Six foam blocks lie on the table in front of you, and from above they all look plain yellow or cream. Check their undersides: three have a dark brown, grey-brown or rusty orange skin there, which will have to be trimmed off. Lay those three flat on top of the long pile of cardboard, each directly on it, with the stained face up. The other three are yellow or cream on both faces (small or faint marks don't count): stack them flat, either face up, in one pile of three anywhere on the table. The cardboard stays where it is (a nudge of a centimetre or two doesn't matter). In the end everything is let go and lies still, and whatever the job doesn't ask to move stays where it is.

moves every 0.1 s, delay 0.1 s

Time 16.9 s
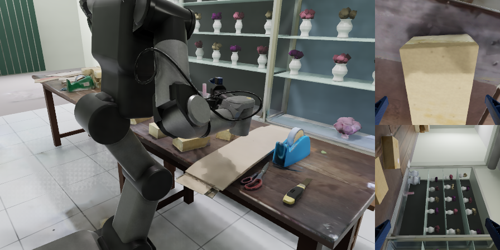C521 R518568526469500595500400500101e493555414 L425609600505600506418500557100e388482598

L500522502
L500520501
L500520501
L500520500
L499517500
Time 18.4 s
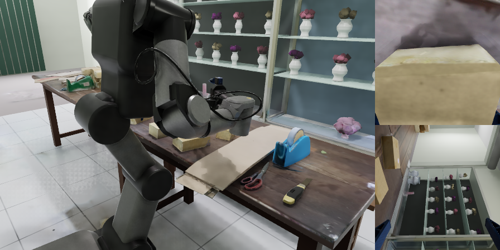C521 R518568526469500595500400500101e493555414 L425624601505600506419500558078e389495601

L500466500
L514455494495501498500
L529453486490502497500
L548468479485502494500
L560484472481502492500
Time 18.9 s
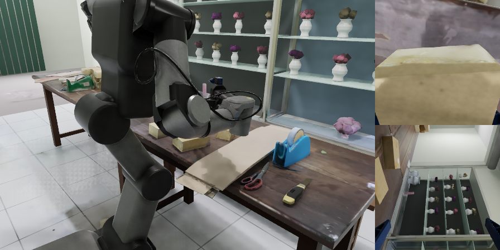C521 R518568526469500595500400500101e493555414 L432607596506600494420509559079e389484600

L565491469479502491500
L564491469479503491500
L563490469479502491500
L563488468478502490500e518545508
L562484467478502486500e516547504
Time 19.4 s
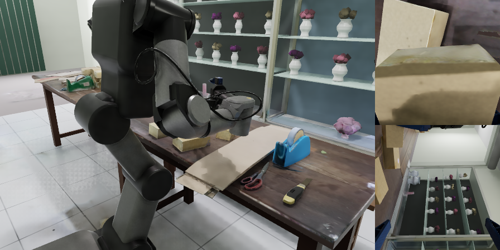C521 R518568526469500595500400500101e493555414 L463602579519588456426542553079e397498604

L560481467478501484500
L556476468478500481500
L555471468479500477500
L546467472481498475500
L540463474482497472500
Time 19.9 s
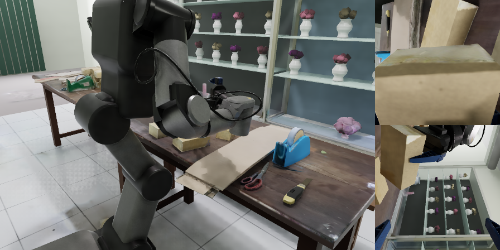C521 R518568526469500595500400500101e493555414 L492589562543553427451582530079e404520603

L535462477483496472500e494548476
L533461478483495472500e499551470
L527466484486495476500
L521473487489496481500
L512485493494498490500
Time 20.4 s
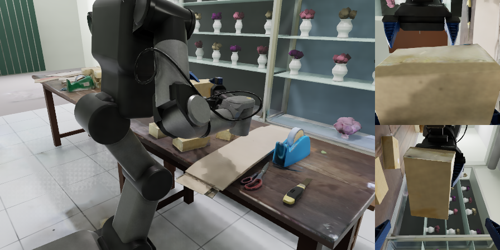C521 R518568526469500595500400500101e493555414 L509571550562506422495600503079e404541592

L504496498498499497500
L501499502
hold
hold
L499504507506500505500
L497510514512500509500
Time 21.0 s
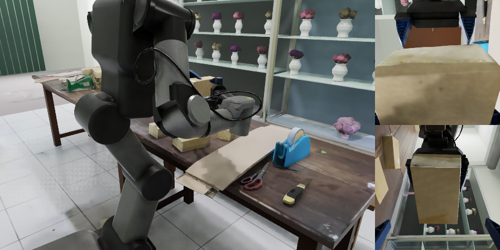C521 R518568526469500595500400500101e493555414 L511569550563502423499600501079e405543591

L496515521520501513500
L495519524524501516500
L494518526526501516500
L494519526526501516500
L495519527526501516500e514463516
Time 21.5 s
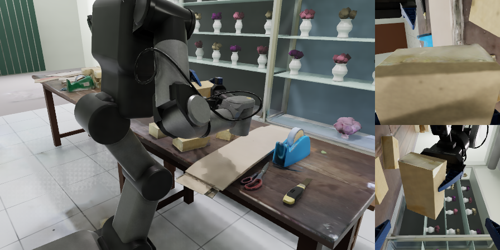C521 R518568526469500595500400500101e493555414 L508578562557546432472589537079e406524602

L495518527526501516500e518470512
L495517527526502516500
L495517527526502517500
L496517527525502516500
L497517526525502516500
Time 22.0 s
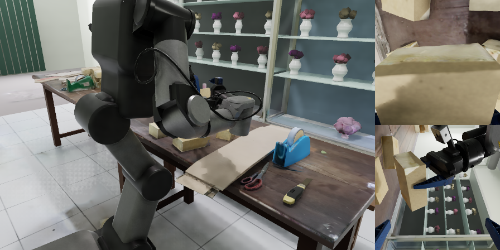C521 R518568526469500595500400500101e493555414 L504589576534587463449550570079e417511608

L496520526525501517500
L497522526525502516500
L498527520519502512500
L500531513512501508500
L498529506506500505500
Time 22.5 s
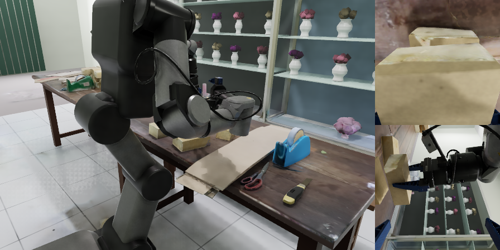C521 R518568526469500595500400500101e493555414 L502602589509600501442504582079e435513606

L499523501
L499516500
L499511500
L500505500
L500502500
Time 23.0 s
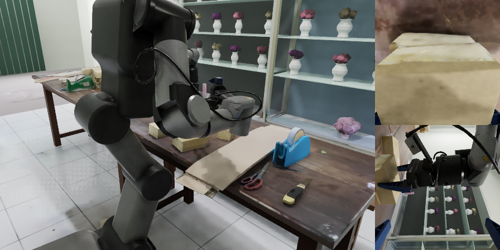C521 R518568526469500595500400500101e493555414 L502611590506600504442500582079e439518604

hold
hold
L500500500500500500522
L500500500500500500522
L500500500500500500513
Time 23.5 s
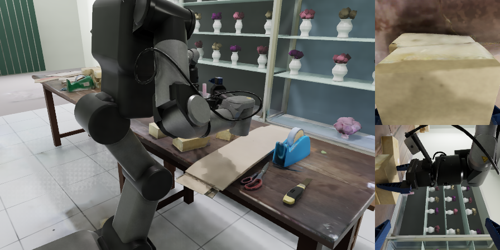C521 R518568526469500595500400500101e493555414 L502611590506600504442500582093e439517604

L500499500
L500484500
L500468500
L497457512500503498500
L490455521500506498500e478463511
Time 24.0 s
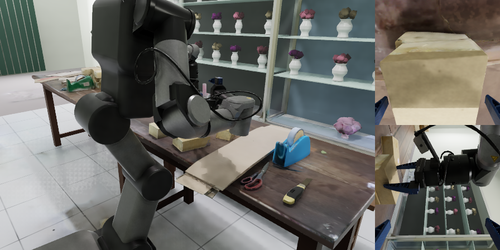C521 R518568526469500595500400500101e493555414 L501603590505600504444500583100e436513605

L478476539501509498500e467470510
L472497549502512497500
L464508553501511499500
L465508552501512499500
L466508553501512498500
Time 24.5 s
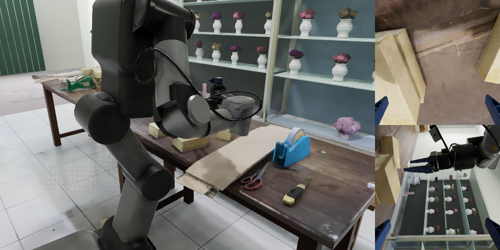C521 R518568526469500595500400500101e493555414 L489597611510599503463501593100e420502609

L465508552501512498500
L468510548501509499500
L472512544500508499500e486510498
L485515525500504499500e494515498
L493519509
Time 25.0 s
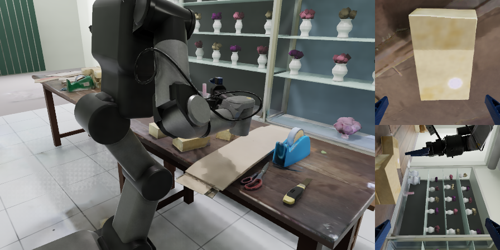C521 R518568526469500595500400500101e493555414 L474602635513599503483500599100e410502608

L500512500
L500503501
hold
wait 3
L501505501
L502511502
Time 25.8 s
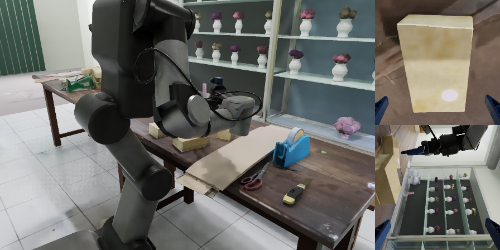C521 R518568526469500595500400500101e493555414 L473606636514599502483500599100e410506608

L503518501
L502522502500499500500
L502522501
L501521500
L502520499
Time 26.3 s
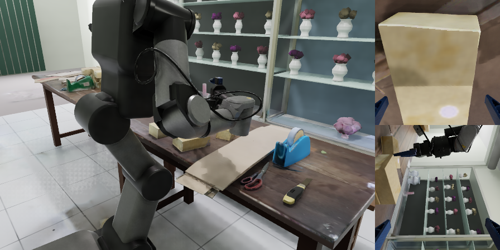C521 R518568526469500595500400500101e493555414 L475615637514599503482500598100e414512607

L502520500
L501517500
L500513500
L500508500500499500487
L500504499500500500487
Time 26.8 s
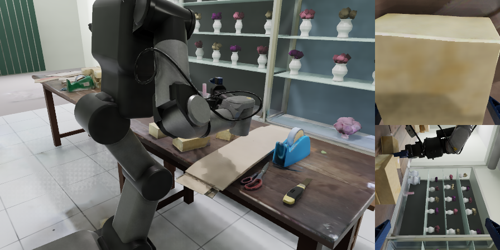C521 R518568526469500595500400500101e493555414 L476623638514599503482500598097e417517606

L499502499500500500460
L499501500500500500460
L499501500500500500460
L499501500500500500460
L499501500499500501460
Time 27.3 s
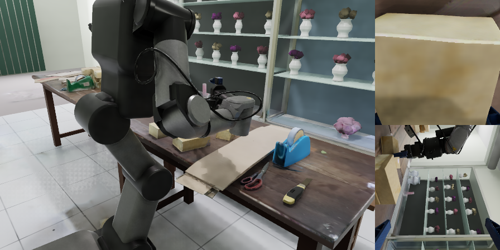C521 R518568526469500595500400500101e493555414 L476624637514599503482500598077e418518606

hold
hold
hold
hold
L499484499500500500508
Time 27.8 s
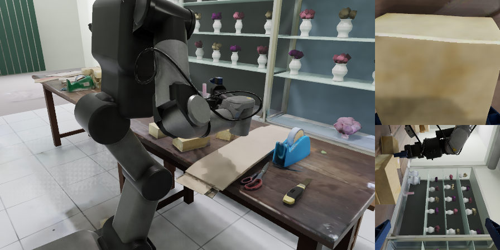C521 R518568526469500595500400500101e493555414 L476624638514599502482500598077e418517606

L499467499
L506451491495499497500
L513445479490497494500
L522455463482495491500
L527468449475494489500
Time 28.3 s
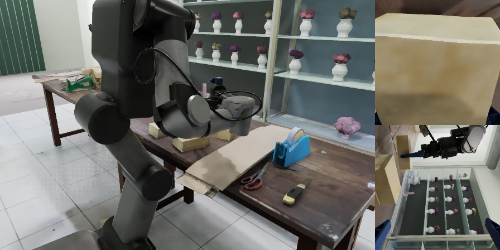C521 R518568526469500595500400500101e493555414 L479605630519598491479513597078e412508608

L528474444472494488500
L527475444472494488500e493518496
L527475444473493488500e492522495
L527475443472493488500
L526475443472494488500
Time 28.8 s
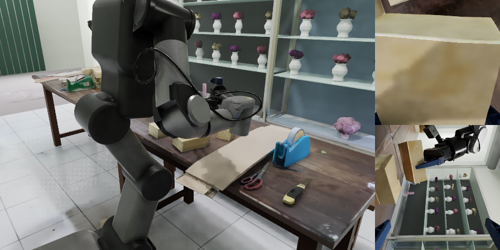C521 R518568526469500595500400500101e493555414 L493591601541576450477562575078e409514606

L526475443472494488500
L526474443472493488500
L527474443471494488500
L526474443471494489500e497547476
L526474444472493489500e497551470
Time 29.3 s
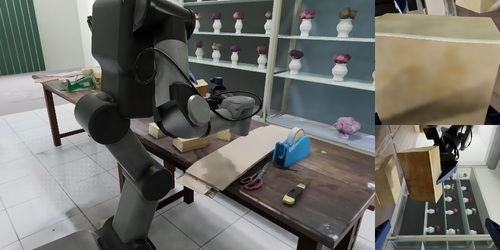C521 R518568526469500595500400500101e493555414 L508577571561532427488594532078e407528600

L522477454477494489500
L518481463481496491500
L510489481490498496500
L502496494496499499500
hold
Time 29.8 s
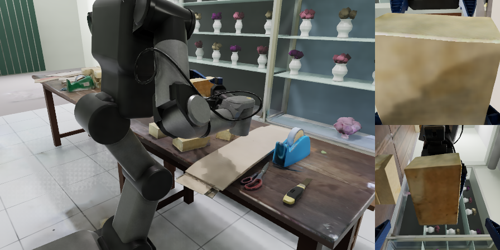C521 R518568526469500595500400500101e493555414 L516569553568500427500600500078e407545590

hold
L501498501
L501498501
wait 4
R496500511
R492501522
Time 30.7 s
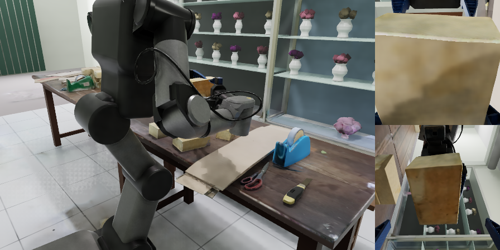C521 R518568526469500595500400500101e493556414 L516569553568500427500600500078e407545589

R487500534
R485501541
R486499535
R490499526
R493500521
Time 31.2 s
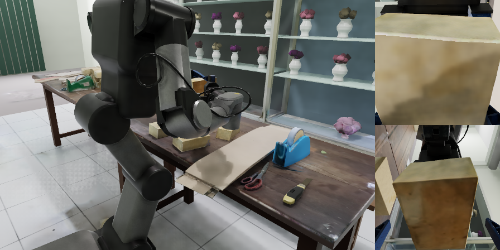C521 R513569542469500595500400500101e494560423 L516569553568500427500600500078e407545589

R492499521
R493499517
R494500514
R497501508500500500488e497504509
R499500504500500500488e497503506
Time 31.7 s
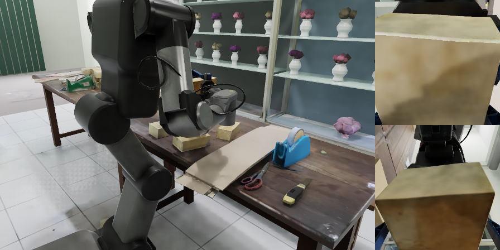C521 R510569551469500595500400500098e495562428 L516569553568500427500600500078e407545589

R501500501500500500460
R500501500500500500460
R500501500500500500460
R500501500500500500460
R500500500500500500460
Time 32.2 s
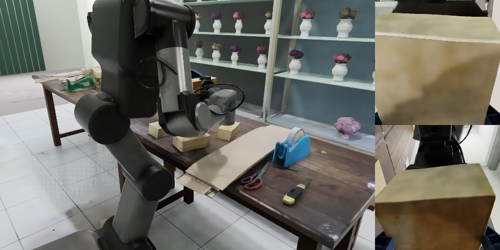C521 R509569552469500595500400500078e494563429 L516569553568500427500600500078e407545589

R500500500500500500460
R500500500500500500508 L500500500500500500523
L499500500500500500523
L499501500501500500514
L499501501
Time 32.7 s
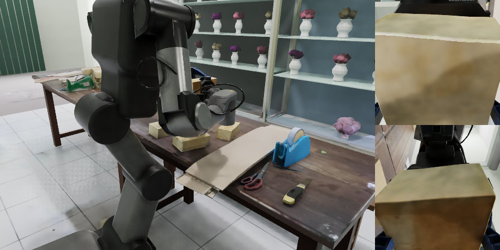C521 R510569552469500595500400500078e495562429 L516568553568499427500600499099e406545590

R509499487 L490502515
R518500474 L480502528
R536506465494500496500 L470508535507502505500
R546510462490499492500 L463513533514505510500
R552513477483498485500 L467518519521508514500
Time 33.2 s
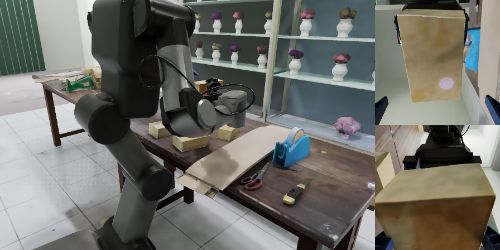C521 R519570541468505595497400504079e500559424 L507571563566507425496600506100e403539593

R552517492478498481500 L474521503525510516500e490464518
R552515499477497477500e554474507 L476521495527510516500e493463516
R550516499477496478500e550473514 L477519496527509515500
R550515499478496478500 L475520495526508517500
R551516499477496478500 L475521495526506518500
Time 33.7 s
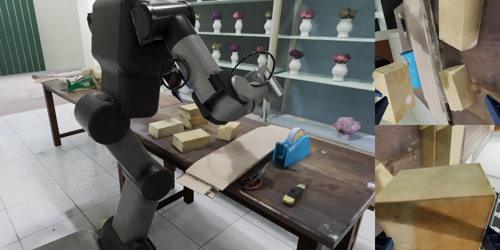C521 R545581536474552581464417541079e524546424 L493582565545558432472581551100e399519602

R550515500476496478500 L475521495527503517500
R551514500477496478500 L476520495527501517500
R551514500477496479500 L476519494527499517500
R551514500477496479500 L477519494527498516500e531520503
R549515502477496479500 L478522493527498516500e543534499
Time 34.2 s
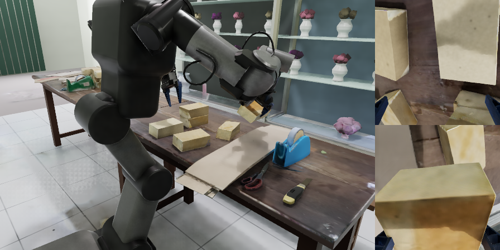C521 R571591533497587549436461566079e541533440 L479594564517594470449534579100e407510606

R547517501477497480500 L480524491525497515500
R534524502484497486500 L488523493515499509500
R521529502490498491500e500496527 L495521494506501504500
R509529499495500496500e498500514 L497513500e512494501
R504522500 L498504499e510484505
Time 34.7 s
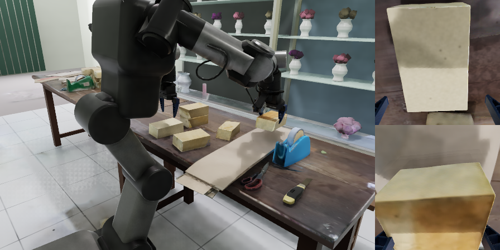C521 R588603533519596522427499569079e545529458 L472605562500600500442501582100e424524604

R501516500 L500499503
R500512499
R500506499 Le503491503
R500502499 Le503491503
hold
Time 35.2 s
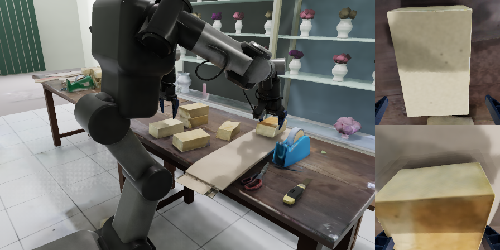C521 R589609533520596521427500569079e544530460 L472605562500600500443500582100e427519605

hold
hold
hold
R501502500
R501504500
R500505500
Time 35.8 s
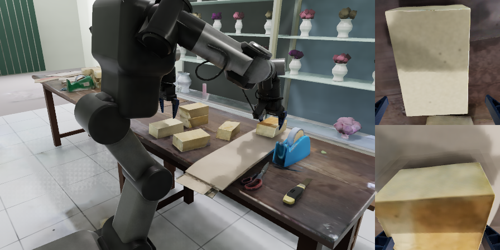C521 R589609533520596521427500569079e544530460 L472605562500600500443500582100e428518606

R499504500
R500504500
R500505500
R500500500
R500500500500500500508
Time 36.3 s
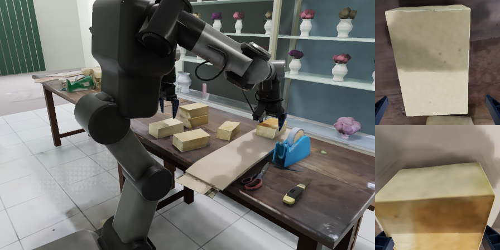C521 R589611533520596522427500569079e543531461 L472605562500600500443500582100e428518606

hold
hold
R500500500500500500522 L500506499500499500500
R500500500500500500522 L500512498500498500500
R500499500500500500513 L499519496499497500500
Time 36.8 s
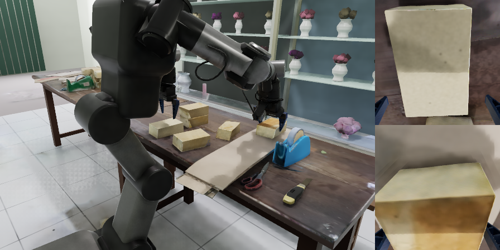C521 R589611533520596522427500569093e543531461 L472607562500600500442500581100e428519605

L499522496499497500500e507504498
L498522498e509502498
L500520501
L500520500
L499520499
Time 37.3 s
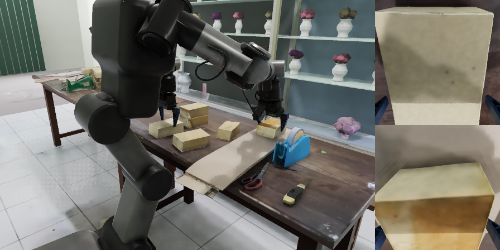C521 R589611533520596522427500569100e543531461 L472617561500600500439501579100e430522604

L499517499
L499514499
L500508499e506499499
L500503500e507496501
L501501501501500500460
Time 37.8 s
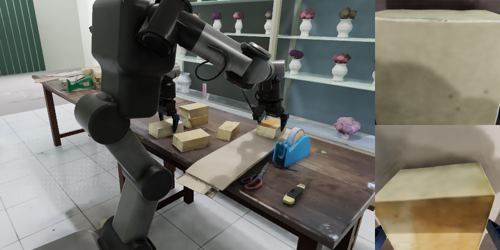C521 R589611533520596522427500569100e543531461 L472623561500600499439501579100e431525603

L500501500501500500460
L500501500500500500460
L500501500500500500460
L500500500500500500460
L500500500500500500460
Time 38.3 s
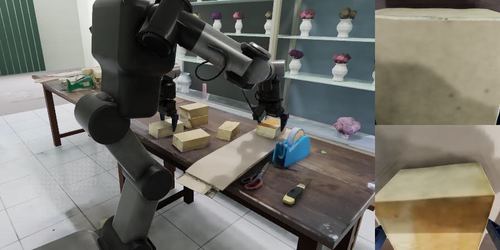C521 R589611533520596522427500569100e543530460 L472624561500600500439500579081e432524603

R500484500 L500485500500500500508
R500469500 L500469500
R493454501505500503500 L508451499497500497500
R483448500509501507500 L514442496494501494500
R469461496516502513500 L529448491486501488500
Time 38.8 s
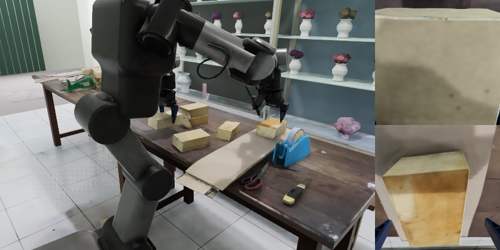C521 R586597533516595525428494569100e545527455 L472610560501600496439504579082e429517606

R457477494521503518500 L541458485479501483500
R453488490522503520500e488508443 L543467488477500482500
R453488490522503520500e483509446 L541472489476500482500
R453488489521504519500 L537474492475499482500
R453488490522504520500 L534476495475499483500
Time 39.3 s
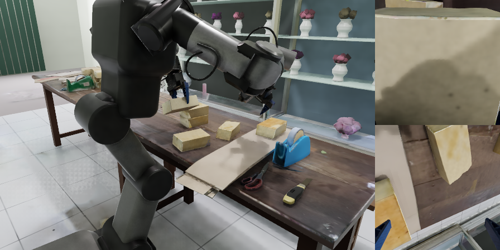C521 R564583532489579560441446560100e541529431 L492590551529586457451552570082e417506608

R452488489522503520500 L528479499477498484500
R473496491512503512500 L518487501485497490500
R472495493512503513500 L517487502483498490500e488531492
R460486496519503517500 L522479500478500484500
R452487492522504521500 L523478504474498483500
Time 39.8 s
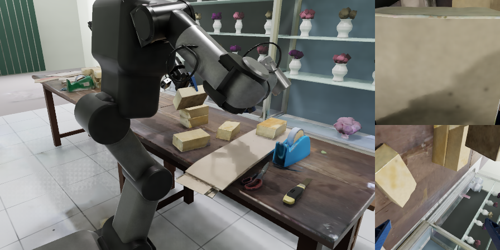C521 R544576529473550582462416538100e527537416 L505580550547555431470584546082e410516606

R452487491522504522500e439536488 L521479506474498483500
R453487491522504522500 L522478507473498483500
R462488493519504518500 L519481506478499486500
R470492494514504515500 L515485505483499488500e519535478
R485496497507502508500 L508491503491499494500e510520486
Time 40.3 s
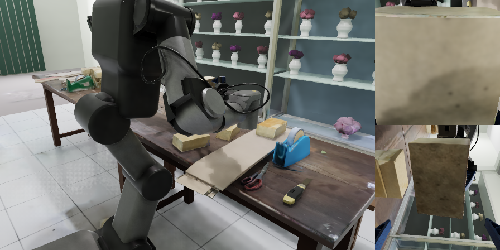C521 R521568526468505594495400504100e501552411 L514570552557506418497600505082e413539596

R495501499502501503500 L504498501497499498500
L501499501
hold
hold
hold
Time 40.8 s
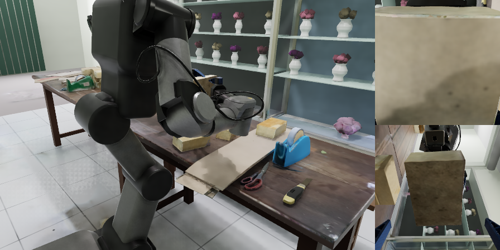C521 R518568526469500595500400500100e496554412 L516568553558500418500600500082e415543593

R496500511
R493500522
R488499535
R485499541
R486497535
R490497526
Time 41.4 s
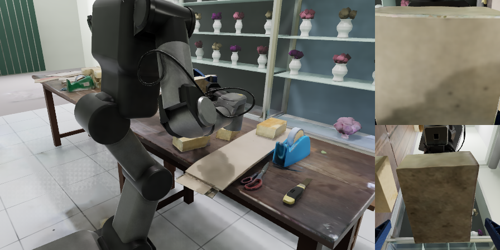C521 R514569539469500595501400500100e497557419 L516568553558500418500600500082e415543593

R493499522
R493499522
R494499518
R495499515e497506512
R497500508500500499493e496504508
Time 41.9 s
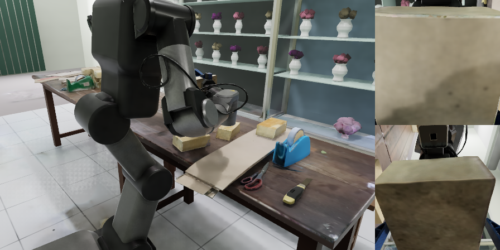C521 R510568550469500595500400500100e499560425 L516568553558500418500600500082e416543593

R500499504500500500493
R501500501500500500460
R501500501500500499460
R500499501500500499460
R500499501500500499460
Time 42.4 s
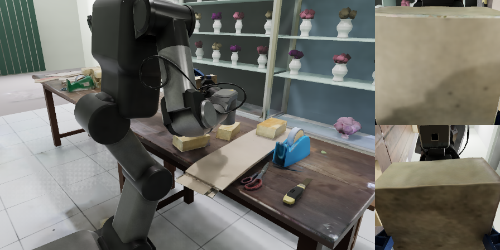C521 R510568551469500595500400500081e498561427 L516568553558500418501600500082e416543593

R500500501500500500460
R500500500500500500460
R500500500500500500508 L499501500500500501519
L499501500500500501519
L499500501500500500512
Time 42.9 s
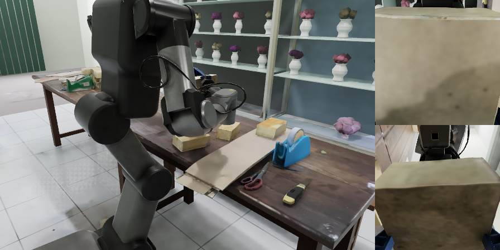C521 R510568551469500595500400500081e498561427 L516568553557500418500600500094e415543593

hold
R509500487 L490500514
R518500474 L481500527
R532506461495500496500 L477507528508499505500
R538511454490500492500 L475513521515500509500
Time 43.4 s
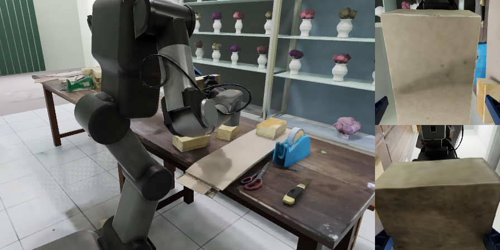C521 R514568545468501595499400501081e500559423 L510569559557502418499600502100e413540595

R538516460483499485500 L483517498522502513500
R532519470478497481500 L493522478525502516500
R530518475477496478500e535469483 L496520467526503516500
R529518476477497478500e532469488 L496520468527503516500
R529517477477497479500 L496517470526505514500e525470514
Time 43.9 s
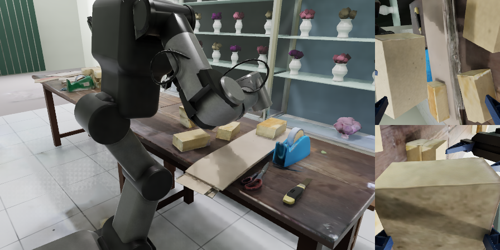C521 R531578527471542586470411534082e515545411 L505580554549550428472586542100e408523603

R516509486487497488500 L498509480516504507500e519486507
R516509486487497488500 L500508481514503507500
R510509489490498492500 L499509486512501507500
R517509487487497487500 L500510479518504508500
R523517480480497483500 L498519474524503514500
